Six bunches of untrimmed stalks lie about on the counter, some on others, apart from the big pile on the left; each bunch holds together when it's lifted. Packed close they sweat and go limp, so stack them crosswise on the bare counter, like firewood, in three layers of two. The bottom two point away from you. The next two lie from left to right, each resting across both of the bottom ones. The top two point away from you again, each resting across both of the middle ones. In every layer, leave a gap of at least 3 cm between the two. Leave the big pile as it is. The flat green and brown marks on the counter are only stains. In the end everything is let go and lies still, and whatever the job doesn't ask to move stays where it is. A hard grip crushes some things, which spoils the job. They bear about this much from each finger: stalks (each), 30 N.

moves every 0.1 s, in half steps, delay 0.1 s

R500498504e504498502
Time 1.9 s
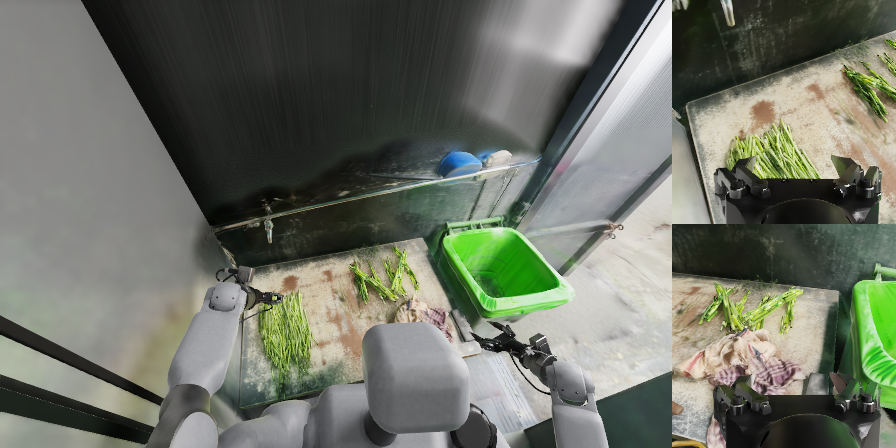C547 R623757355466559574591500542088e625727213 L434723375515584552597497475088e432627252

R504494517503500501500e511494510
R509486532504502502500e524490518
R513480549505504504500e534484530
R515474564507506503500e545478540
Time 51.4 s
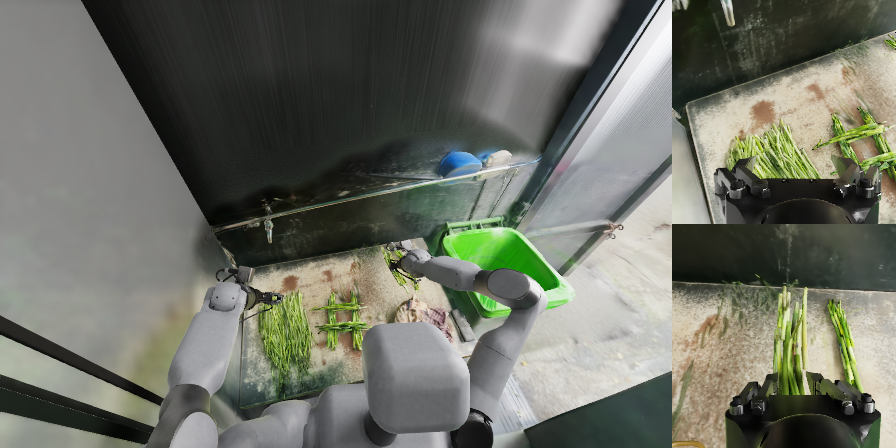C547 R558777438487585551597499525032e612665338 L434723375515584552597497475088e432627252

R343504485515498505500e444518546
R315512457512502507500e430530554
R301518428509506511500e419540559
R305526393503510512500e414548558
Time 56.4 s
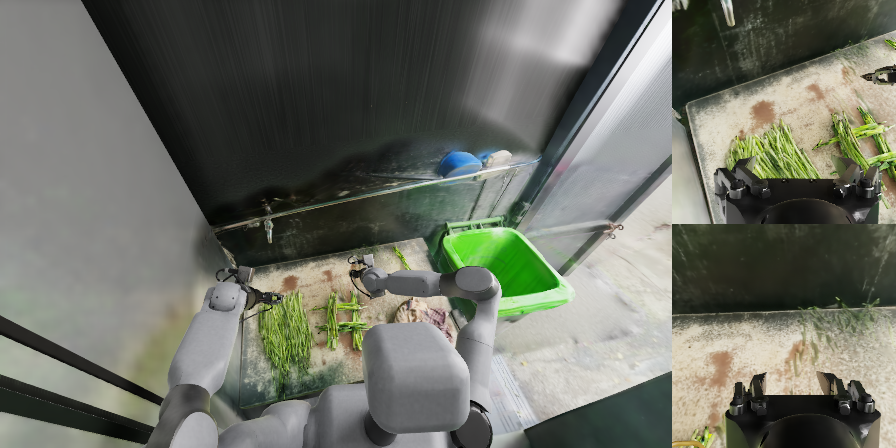C547 R519782439481575564597505522058e602681352 L434723375515584552597497475088e432627252

R695532562492494488500e555482464
R695530541489498490500e551484465
R682528516486500493500e545488466
R663524502486502493500e538490471
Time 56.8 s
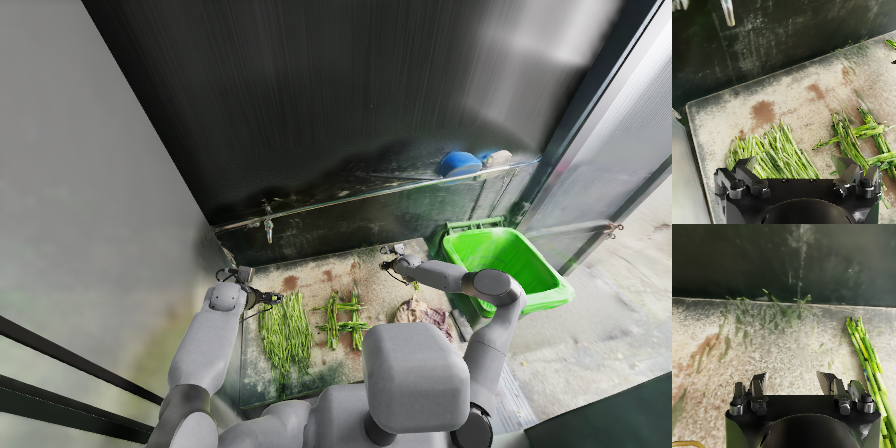C547 R561790449484581556596500527058e613678344 L434723375515584552597497475088e432627252

R636518493487502494500e530492476
R599512491491502497500e521494481
R561504494494502499500e514496489
R522500498e504498495
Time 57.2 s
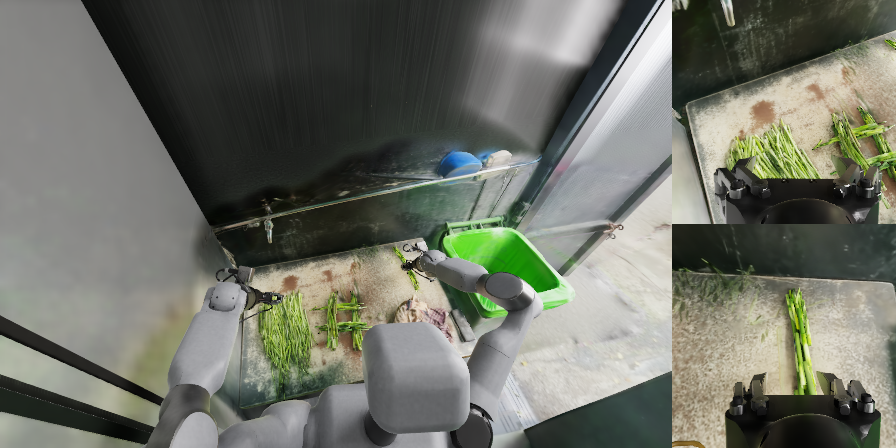C547 R581793447487586550597500526058e618677340 L434723375515584552597497475088e432627252

R506498501
hold
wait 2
R505506508500500500494
R510516515502498499494
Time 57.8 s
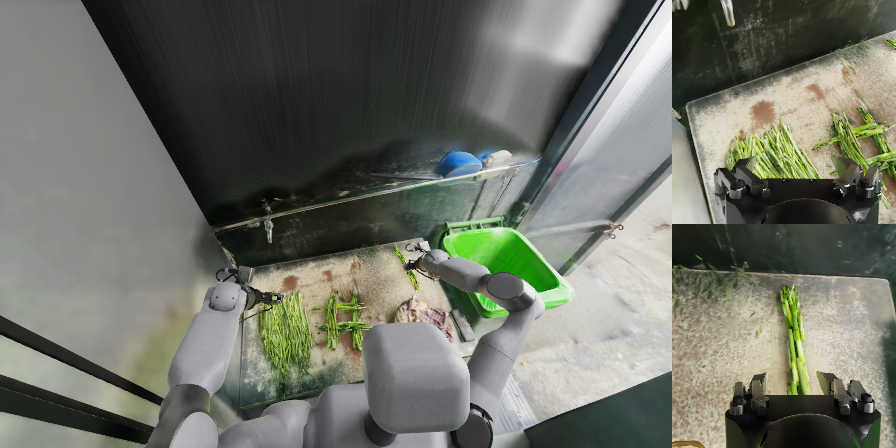C547 R582793447487586549597500526057e619677340 L434723375515584552597497475088e432627252

R510520515502498499494
R506522513
R501522516e475508521
R499518513e476502518
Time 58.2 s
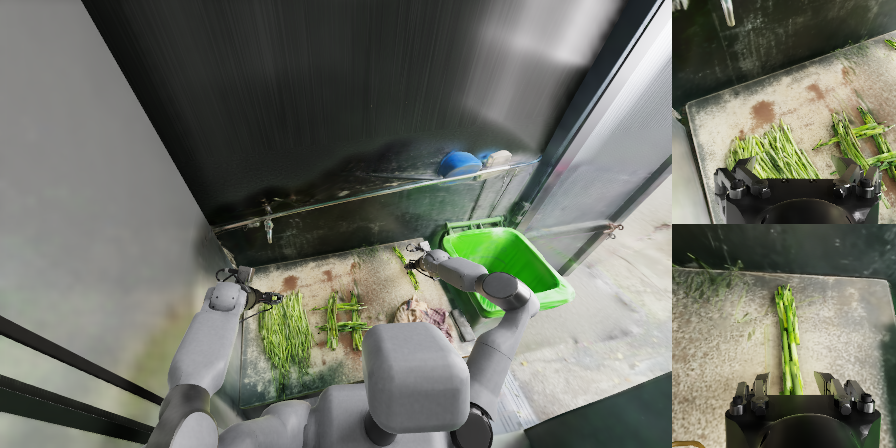C547 R583796450486586550596500527052e617679342 L434723375515584552597497475088e432627252

R500518512
R499524513
R495520508
R495516510
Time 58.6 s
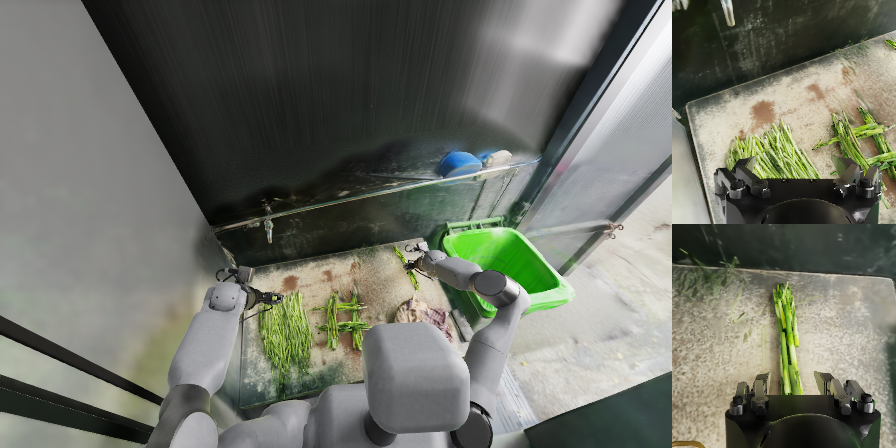C547 R583801452487586550596499527052e613681346 L434723375515584552597497475088e432627252

R495518515
R495518510
R498508504498500501494
R497500502500500500494
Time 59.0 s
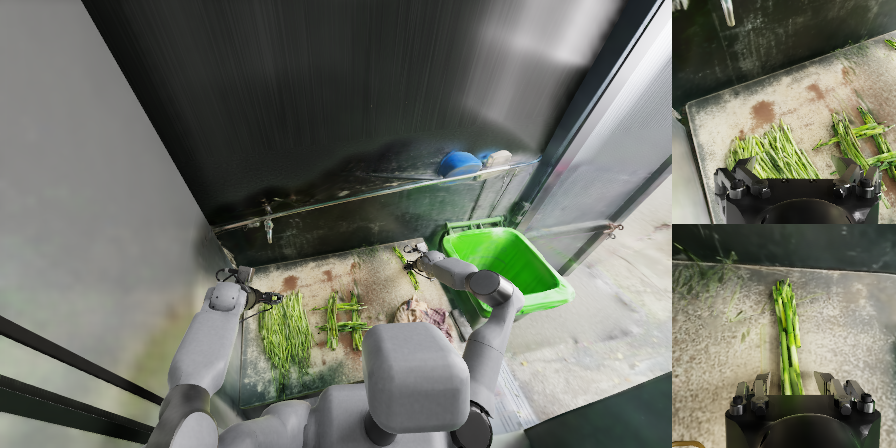C547 R583804454487586550596499527050e612683347 L434723375515584552597497475088e432627252

R497498502500500500487
R496500500500500500487
R497500499500500500487
R497500499500500500487
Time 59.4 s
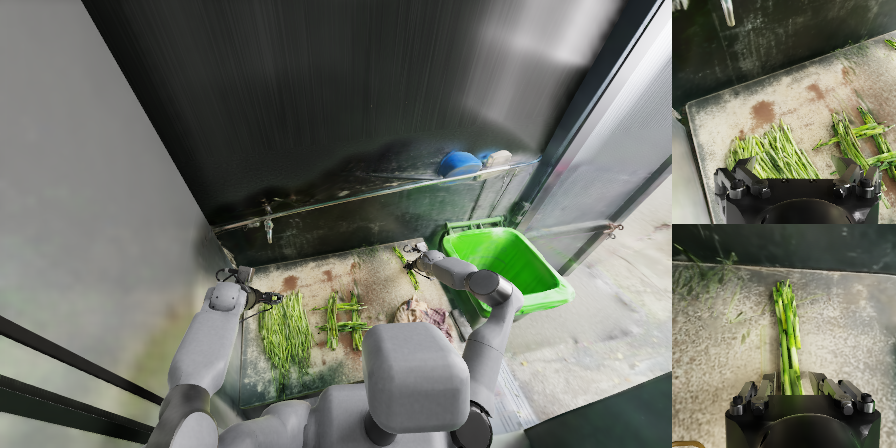C547 R583804455487586550596499527035e612683347 L434723375515584552597497475088e432627252

R500500500500500500487
R500500500500500500487
R502500499500500500487
R502500499500500500494
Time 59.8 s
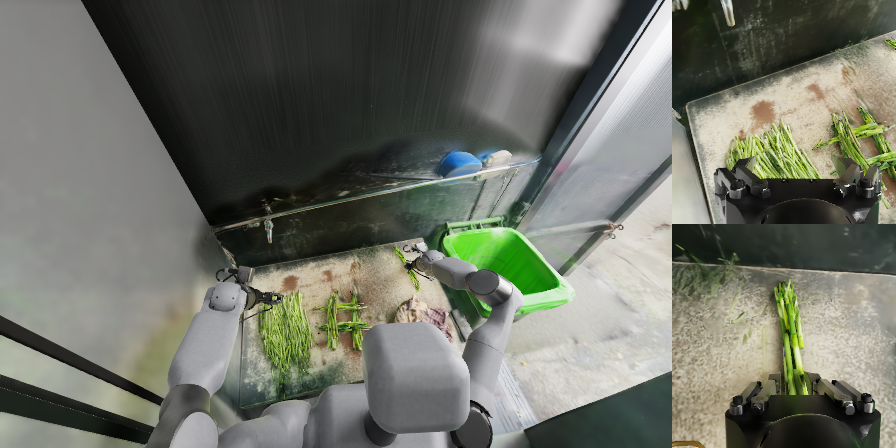C547 R582804454487586550596499527027e612683347 L434723375515584552597497475088e432627252

R500500500500500500494
R500476500500500500494
R500454500500500500504
R497422499
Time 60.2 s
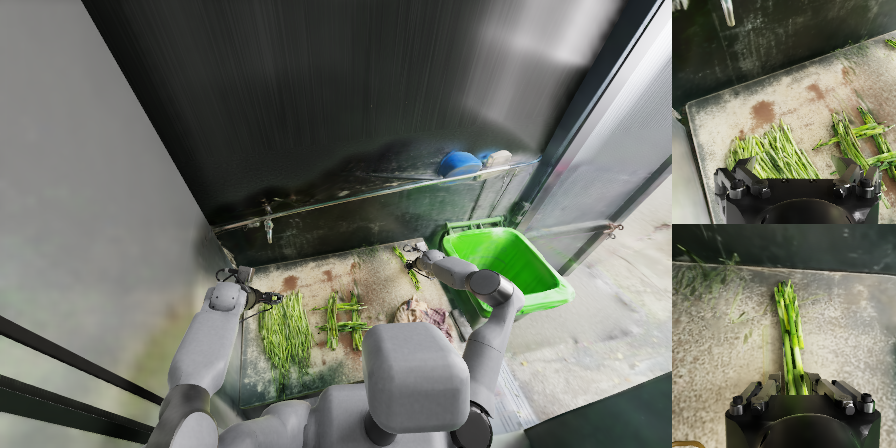C547 R583801454487586549596499527027e612681347 L434723375515584552597497475088e432627252

R494410494e498436475
R487402491e493430474
R482406488
R487446491
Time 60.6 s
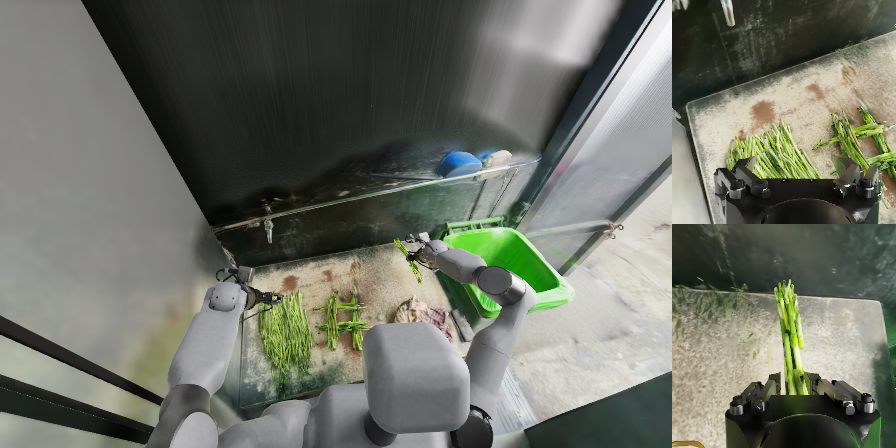C547 R581781453487586550596499527027e612670342 L434723375515584552597497475088e432627252

R495482496
R501504494
R501504497
hold
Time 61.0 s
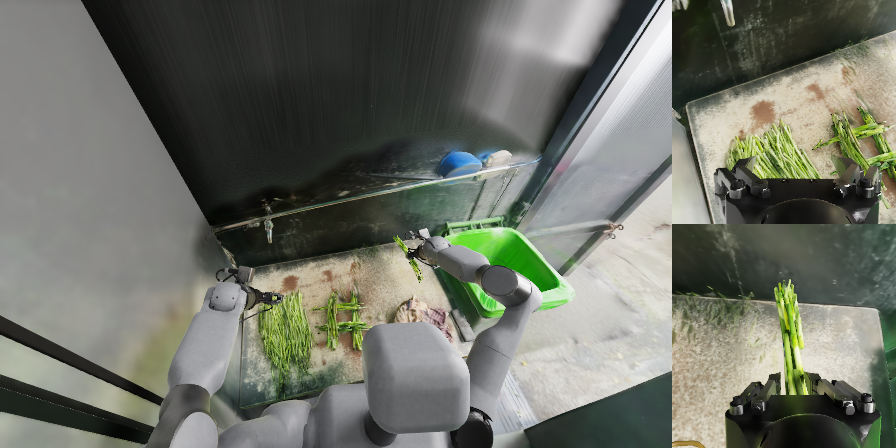C547 R580778453487586550596499527027e612667340 L434723375515584552597497475088e432627252

hold
R490502499e498500501
R458504498504500502500e494502506
R411506495508498505500e488504510
R367510486512498507500e479506516
R340510470511498510500e472506520
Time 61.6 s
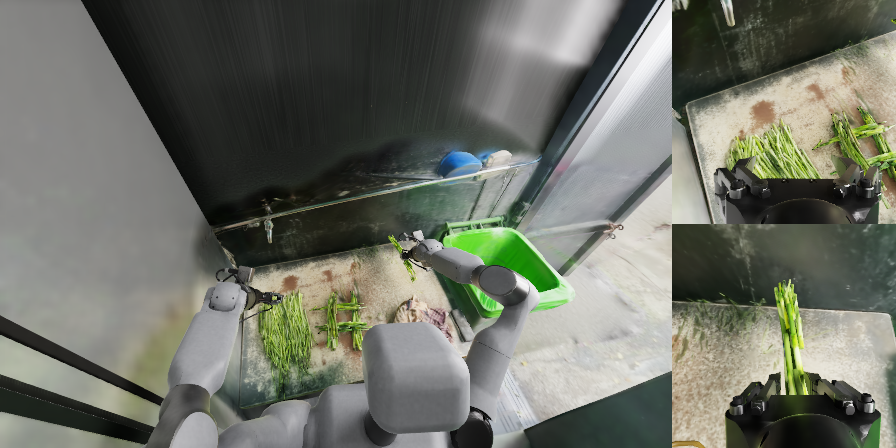C547 R567779453486582555597500526027e610668342 L434723375515584552597497475088e432627252

R326514443509500511500e469508522
R326512422508506512500e467512523
R331516392502508511500e466514524
R349516369497510509500e464514526
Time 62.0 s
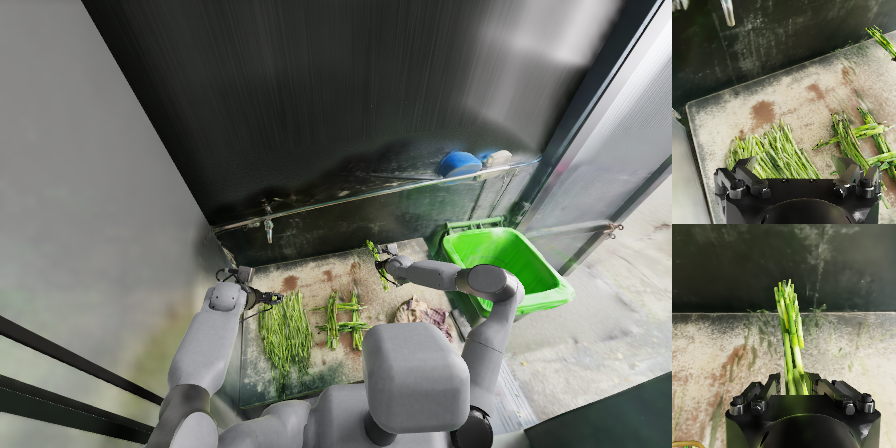C547 R538780442483577561598504521027e605669346 L434723375515584552597497475088e432627252

R372518349492512505500e463516524
R402518337488514503500e465516523
R429518334486514500500e467516519
R456516343485512495500e470514517
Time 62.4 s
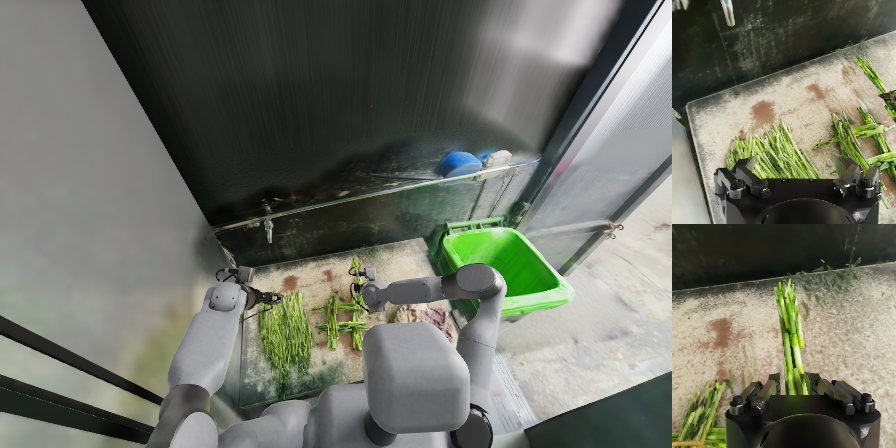C547 R515784409490581558599508507027e597672351 L434723375515584552597497475088e432627252

R473512363485508495500e475512513
R487506394488504496500e484508508
R493502438493502497500e492506505
R494502473e495504503
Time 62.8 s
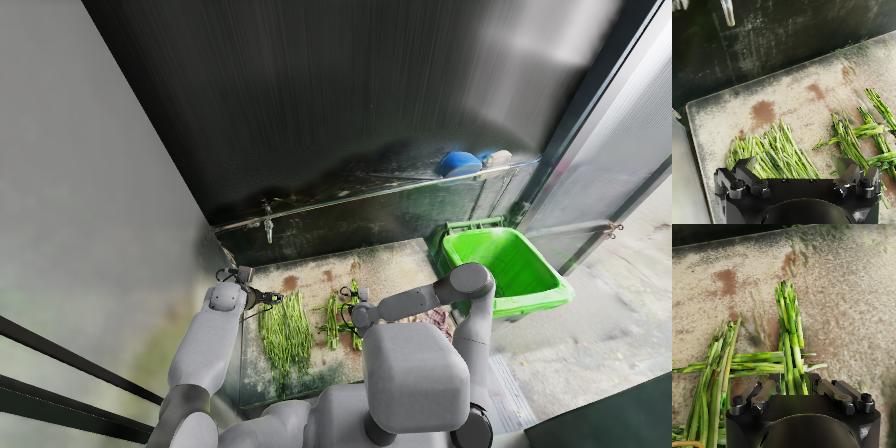C547 R512785388495586551600505501027e593674353 L434723375515584552597497475088e432627252

R497500492
hold
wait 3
R497512499
R497524499
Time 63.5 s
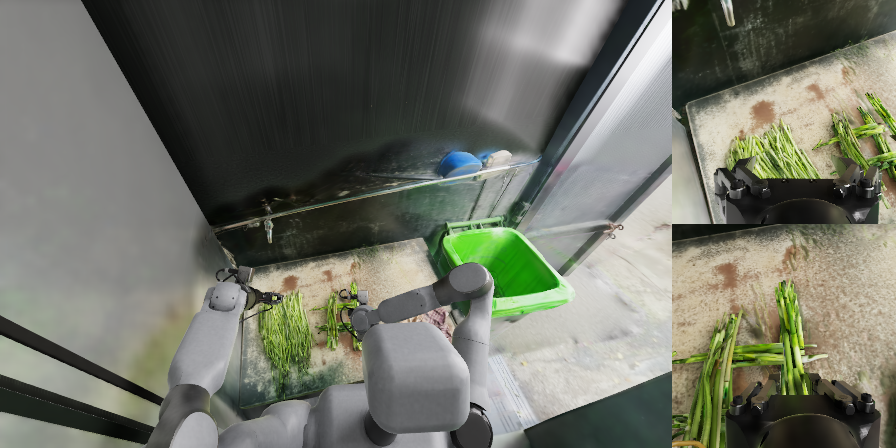C547 R512786387495586551600505501027e593677354 L434723375515584552597497475088e432627252

R497532499e511556514
R498520504e522562512
R499514498
R497506502
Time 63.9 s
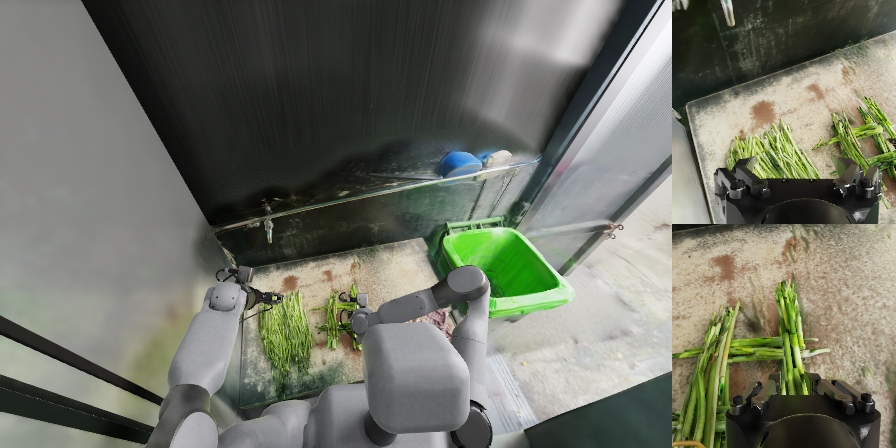C547 R512790387495586551600505501027e595684355 L434723375515584552597497475088e432627252

R499504503501500502532e511526502
R499502503501500502532e511524502
R500502500500500500524
R498500501500500500508
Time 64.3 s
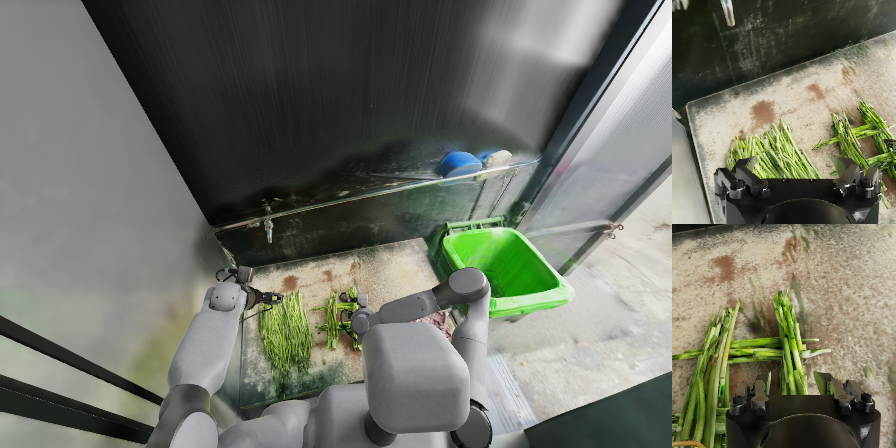C547 R512791387495586551600505501057e596687356 L434723375515584552597497475088e432627252

hold
hold
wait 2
R500474496
R501448490
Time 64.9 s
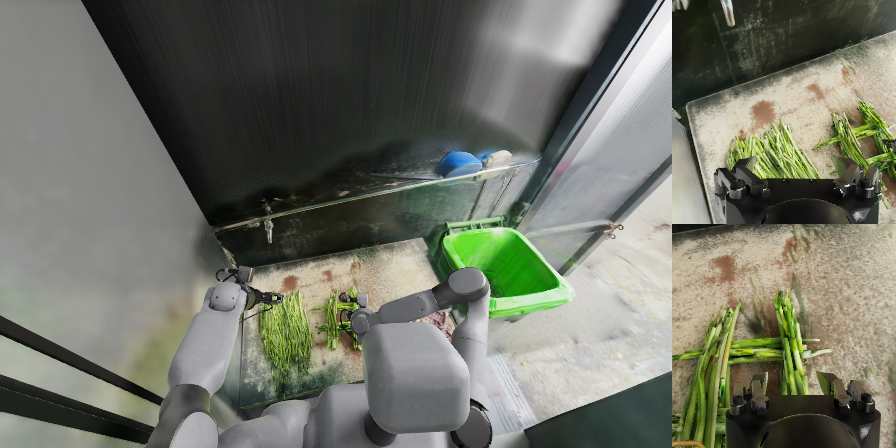C547 R512790387495586551600505501058e597685355 L434723375515584552597497475088e432627252

R500414486
R500398481e529474482
R496432491e521492489
R497480495
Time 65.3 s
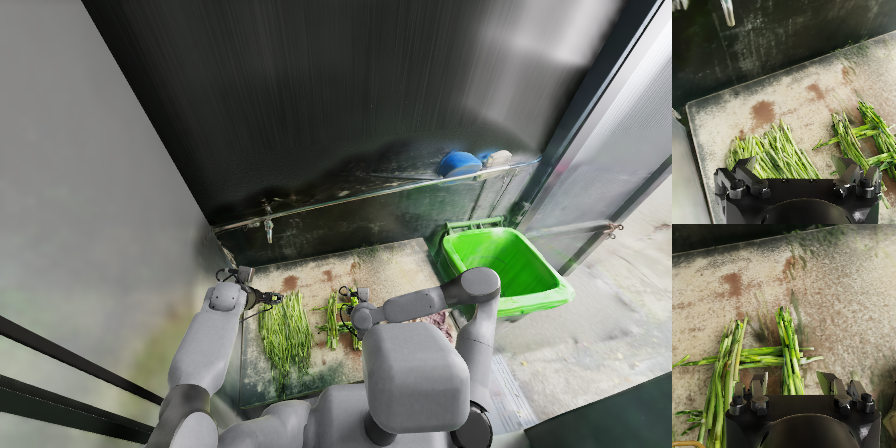C547 R511773385495586552600506501058e600681353 L434723375515584552597497475088e432627252

R502502496
R502502496
hold
hold
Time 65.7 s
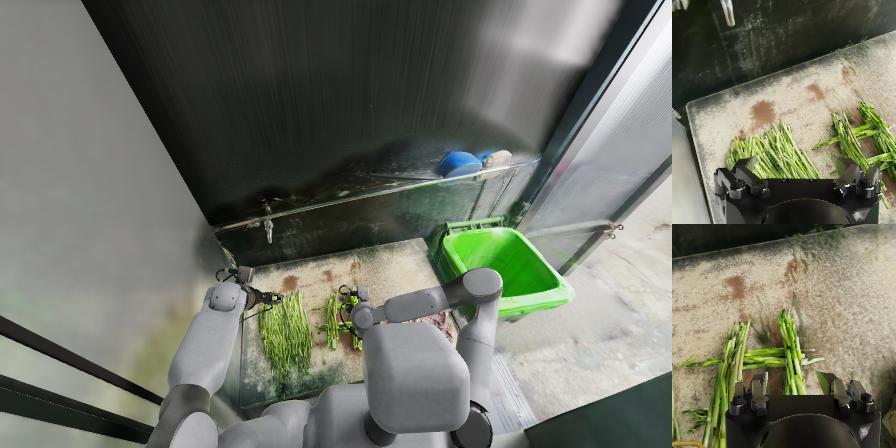C547 R512773384495586551600505501058e601680352 L434723375515584552597497475088e432627252

R503498505502498499500e502494496
R505490518509492499500e508478490
R508478538515482497500e516456478
R514470548517474496500e526436462
R526462552517468494500e531420449
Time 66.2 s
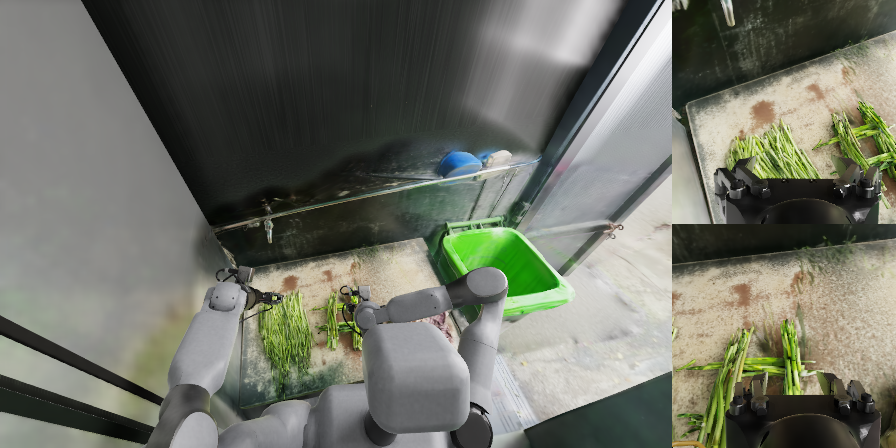C547 R512771389491582556599504511058e603675349 L434723375515584552597497475088e432627252

R538460544518466491500e536414434
R550462530512466490500e537414421
R561470510504466488500e540416410
R572474494500468488500e542424402
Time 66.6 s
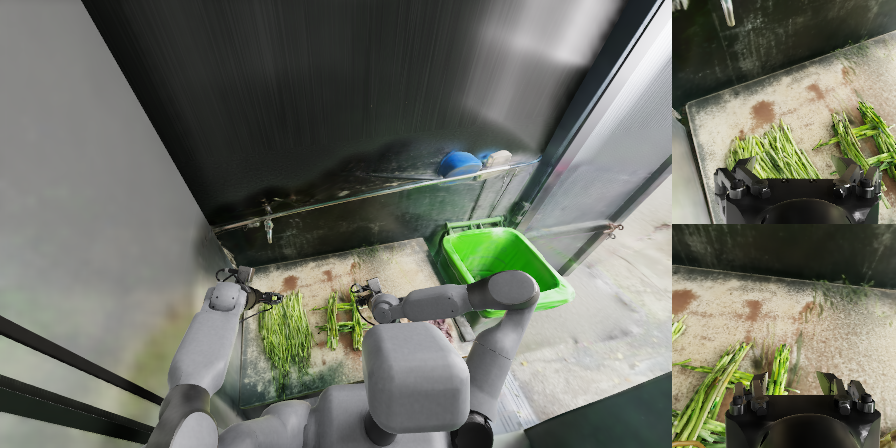C547 R520764396480578559593496536058e610659335 L434723375515584552597497475088e432627252

R578482474494472490500e539436399
R582490457487478491500e538448400
R578492447484484494500e534460405
R567494442483488496500e530472414
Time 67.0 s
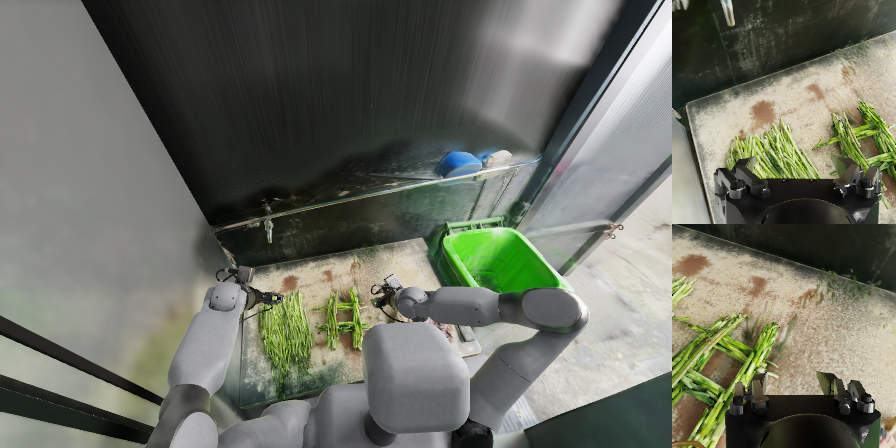C547 R537762387474584547583494555058e619646314 L434723375515584552597497475088e432627252

R552496445484490498500e524482427
R537498455488494500500e519490445
R523498473494498502500e512494466
R510498489e505498485
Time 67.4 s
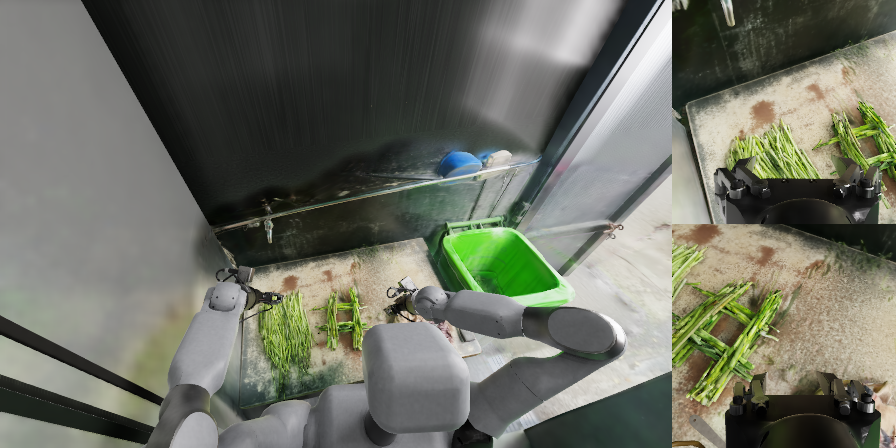C547 R545761378473588538581499559058e623643302 L434723375515584552597497475088e432627252

hold
hold
hold
hold
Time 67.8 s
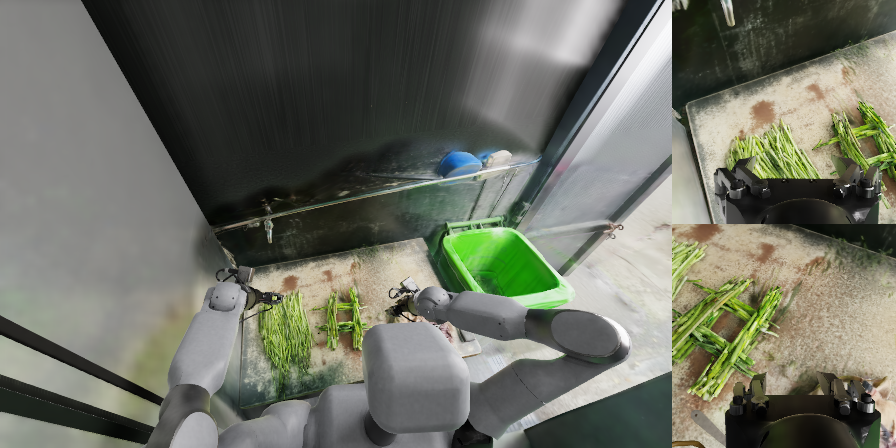C547 R545761378473588538581499559058e623643301 L434723375515584552597497475088e432627252

hold
hold
hold
hold
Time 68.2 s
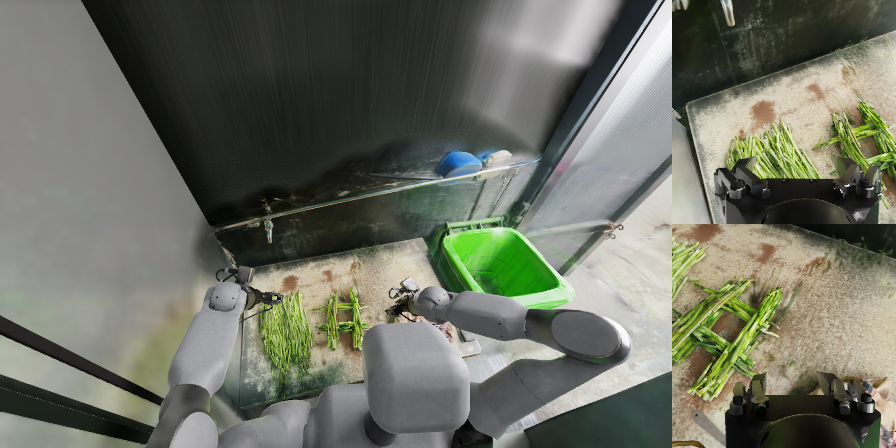C547 R545761378472588538580499559058e623643301 L434723375515584552597497475088e432627252

hold
hold
hold
hold
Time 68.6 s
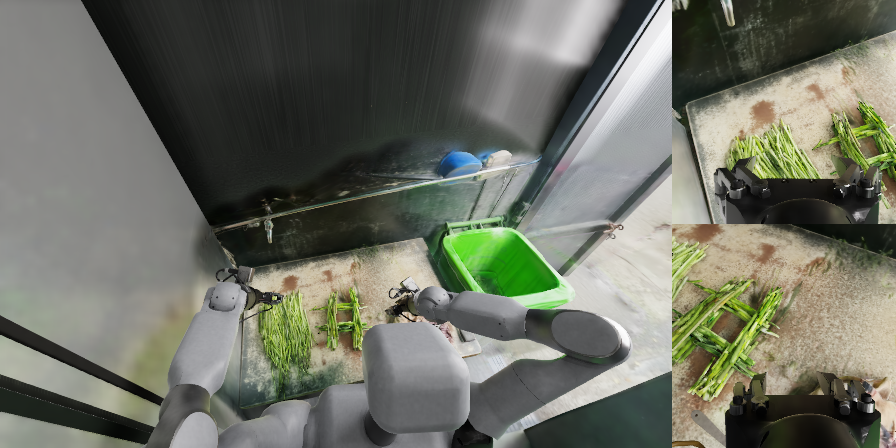C547 R545761378472588538580499559058e623643301 L434723375515584552597497475088e432627252

hold
hold
hold
hold
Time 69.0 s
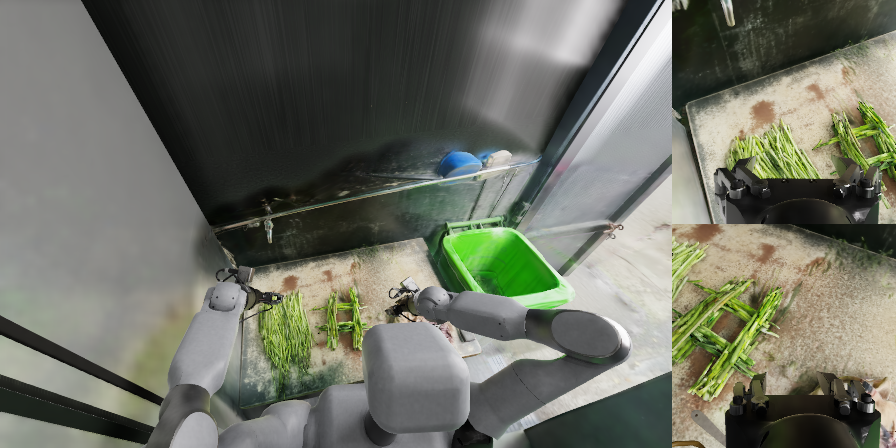C547 R545761378472588538580499559058e623643301 L434723375515584552597497475088e432627252

done
